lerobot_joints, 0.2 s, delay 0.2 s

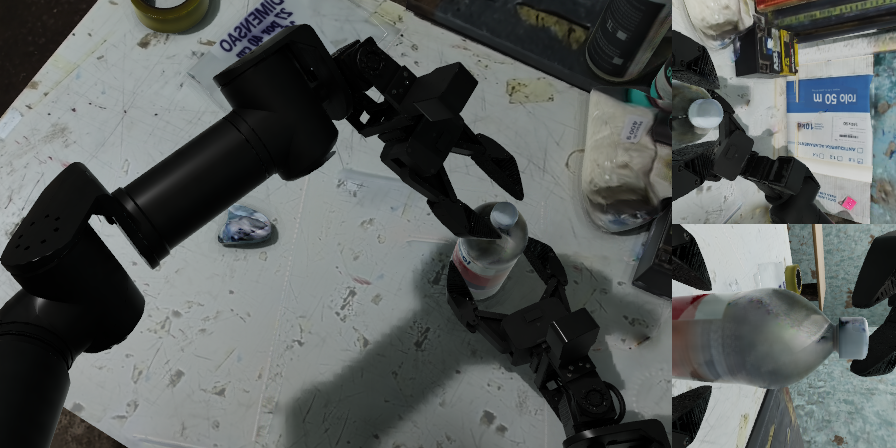R joints -35 -25 60 -61 -40 -16 17, 586 8 89, 63 75 -20, 76 -65 0, 91. L joints -64 23 -55 -55 23 11 -73, 576 -3 228, -6 -85 -53, -100 7 -1, 52. Camera 169 13 1113, 33 16 -93, 44 -90 0
{"right_j1.pos": -35.0, "right_j2.pos": -24.5, "right_j3.pos": 60.2, "right_j4.pos": -61.1, "right_j5.pos": -39.8, "right_j6.pos": -15.8, "right_j7.pos": 16.6, "right_grip.pos": 98, "left_j1.pos": -64.0, "left_j2.pos": 22.8, "left_j3.pos": -54.9, "left_j4.pos": -54.9, "left_j5.pos": 23.5, "left_j6.pos": 11.2, "left_j7.pos": -73.0, "left_grip.pos": 56}

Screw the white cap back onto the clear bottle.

{"right_j1.pos": -35.0, "right_j2.pos": -24.5, "right_j3.pos": 60.2, "right_j4.pos": -61.2, "right_j5.pos": -40.0, "right_j6.pos": -15.2, "right_j7.pos": 16.6, "right_grip.pos": 100, "left_j1.pos": -64.3, "left_j2.pos": 22.6, "left_j3.pos": -54.9, "left_j4.pos": -53.7, "left_j5.pos": 23.6, "left_j6.pos": 10.7, "left_j7.pos": -73.8, "left_grip.pos": 60}
